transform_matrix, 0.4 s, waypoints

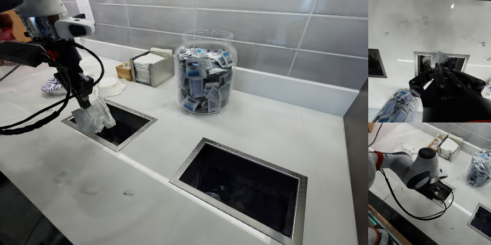R 436 -93 118, 2 -4 -100, -11 99 -5, 8. Camera 245 -575 381, 64 46 -61, 58 -82 -1
matrix: -0.993 -0.112 0.023 0.436 -0.113 0.993 -0.044 -0.093 -0.018 -0.046 -0.999 0.118; gripper: 0.008

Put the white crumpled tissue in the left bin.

matrix: -0.996 -0.085 0.000 0.482 -0.085 0.996 -0.001 -0.044 0.000 -0.001 -1.000 0.115; gripper: 0.000
